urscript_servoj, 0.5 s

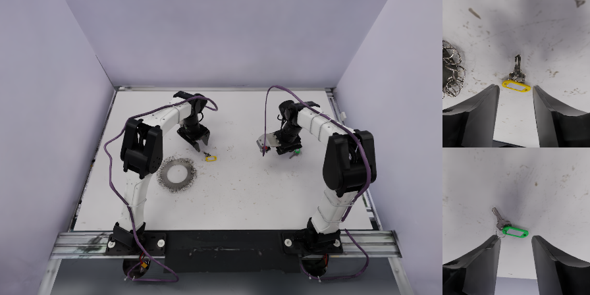R joints 10 109 80 -59 -3 -100, 366 -267 71, 4 6 -100, 94 35 6, 35. L joints -24 132 111 -69 1 -71, 384 94 51, 0 -1 -100, 72 -69 0, 36. Camera -112 9 851, 52 0 -86, -1 -100 0
servoj([0.1767, 1.8966, 1.4020, -1.0288, -0.0466, -1.7521]) # right
rq_move(152) # right
servoj([-0.4234, 2.3050, 1.9380, -1.1972, 0.0147, -1.2311]) # left
rq_move(146) # left

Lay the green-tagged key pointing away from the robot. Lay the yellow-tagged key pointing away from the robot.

servoj([0.1293, 1.8890, 1.3255, -1.0188, -0.0040, -1.8925]) # right
rq_move(150) # right
servoj([-0.4288, 2.2995, 1.9433, -1.2145, 0.0090, -1.2342]) # left
rq_move(148) # left
